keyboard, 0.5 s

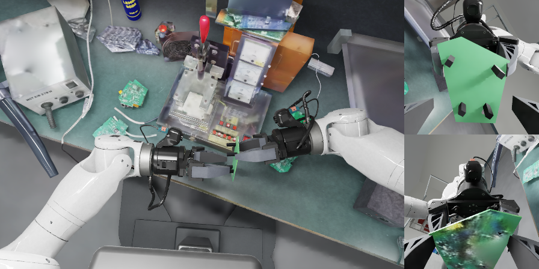R 85 660 149, -98 10 -16, 1 88 47, 68. L 49 675 130, 100 2 -5, -1 -88 -48, 90. Camera 884, 0 96 29, 100 0 0

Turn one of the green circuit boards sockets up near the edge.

R> x14 L> d3 r1
